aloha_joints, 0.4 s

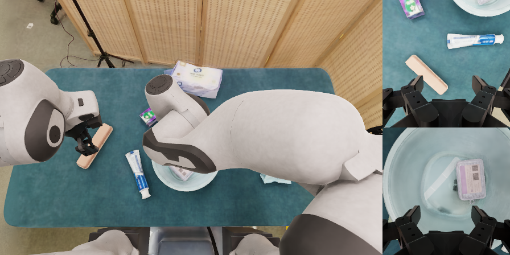R joints 1 13 34 -135 -14 134 139, 378 19 111, -12 -14 -98, -68 74 -2, 78. L joints 6 -32 1 -159 -1 127 31, 343 290 242, 0 -2 -100, -93 -38 1, 76. Camera 144 -17 859, 36 1 -93, 3 -100 0
[0.109, -0.552, 0.017, -2.777, -0.014, 2.219, 0.533, 0.90, 0.023, 0.234, 0.600, -2.354, -0.246, 2.342, 2.430, 0.92]

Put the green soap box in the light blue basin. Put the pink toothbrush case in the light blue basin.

[0.205, -0.318, 0.010, -2.797, -0.010, 2.481, 0.316, 0.89, 0.020, 0.373, 0.528, -2.097, -0.248, 2.157, 2.387, 0.92]
